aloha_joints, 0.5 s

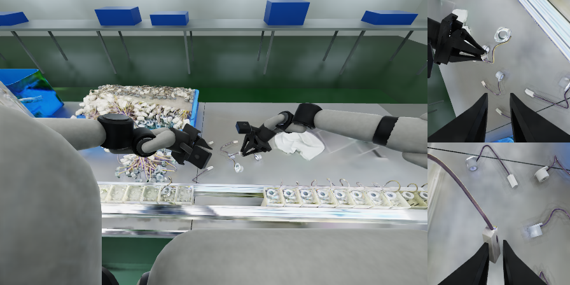R joints -50 46 -62 -97 17 13 -58, 477 -52 122, -11 58 -81, 99 16 -2, 14. L joints -64 77 -82 -123 -15 -17 -20, 399 83 218, 27 -67 -69, -57 47 -68, 23. Torso joints 629. Base. Camera 67 60 594, 70 0 -71, 0 -100 -1
[-1.117, 1.338, -1.426, -2.154, -0.262, -0.296, -0.348, 0.25, -0.877, 0.811, -1.087, -1.692, 0.303, 0.234, -1.004, 0.15, 0.629, 0.000, 0.000, 0.000]

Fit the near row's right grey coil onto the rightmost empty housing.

[-1.073, 1.303, -1.430, -2.154, -0.316, -0.273, -0.244, 0.26, -0.827, 0.755, -1.013, -1.683, 0.303, 0.180, -1.069, 0.00, 0.629, 0.000, 0.000, 0.000]
